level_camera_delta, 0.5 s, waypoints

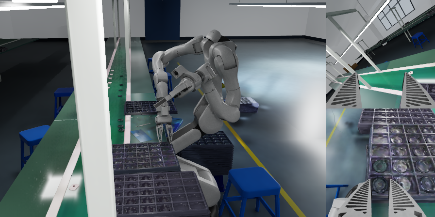R 13 780 1550, 6 85 -52, -99 0 -12, 48. L 2 388 1165, -65 20 -74, -50 61 61, 119. Camera 851, 0 34 94, 100 0 0

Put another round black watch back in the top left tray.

R497472504500501500512 L500500500500500500499
